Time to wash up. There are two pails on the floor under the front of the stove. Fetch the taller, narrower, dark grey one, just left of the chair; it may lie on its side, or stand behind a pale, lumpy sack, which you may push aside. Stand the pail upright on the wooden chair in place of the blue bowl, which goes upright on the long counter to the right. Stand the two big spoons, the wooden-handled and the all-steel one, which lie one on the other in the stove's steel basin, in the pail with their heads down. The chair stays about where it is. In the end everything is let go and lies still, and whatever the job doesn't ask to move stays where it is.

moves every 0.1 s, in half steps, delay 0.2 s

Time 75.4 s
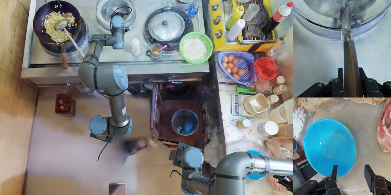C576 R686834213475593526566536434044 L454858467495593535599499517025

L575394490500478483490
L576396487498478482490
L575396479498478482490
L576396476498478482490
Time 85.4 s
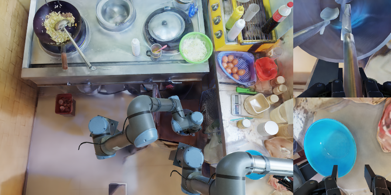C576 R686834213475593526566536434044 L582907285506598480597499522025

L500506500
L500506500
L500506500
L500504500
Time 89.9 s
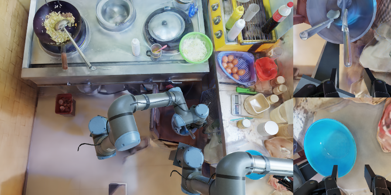C576 R686834213475593526566536434044 L581872289506598480598499522044

hold
hold
hold
hold
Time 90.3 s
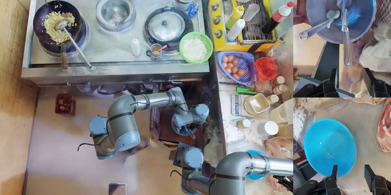C576 R686834213475593526566536434044 L581872289506598480598499522044

hold
hold
hold
hold
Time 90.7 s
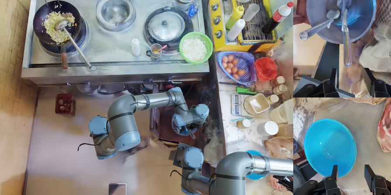C576 R686834213475593526566536434044 L581872289506598480598499522044

hold
hold
hold
hold
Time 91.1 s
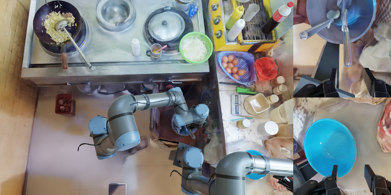C576 R686834213475593526566536434044 L581872289506598480598499522044

done
